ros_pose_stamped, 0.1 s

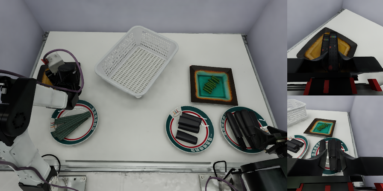R 180 -439 104, 98 7 -18, 7 -100 0, 43. L 449 364 52, 73 61 -32, 64 -77 1, 35. Camera 1 5 707, 47 -1 -88, -2 -100 1
right_pose: {position: {x: 0.1800, y: -0.4391, z: 0.1042}, orientation: {x: -0.767, y: -0.026, z: -0.640, w: 0.021}}
right_gripper: {position: 0.0432}
left_pose: {position: {x: 0.4494, y: 0.3637, z: 0.0525}, orientation: {x: -0.762, y: -0.280, z: -0.550, w: 0.198}}
left_gripper: {position: 0.0352}

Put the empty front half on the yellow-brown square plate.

right_pose: {position: {x: 0.1799, y: -0.4384, z: 0.1145}, orientation: {x: -0.767, y: -0.026, z: -0.640, w: 0.021}}
right_gripper: {position: 0.0556}
left_gripper: {position: 0.0488}
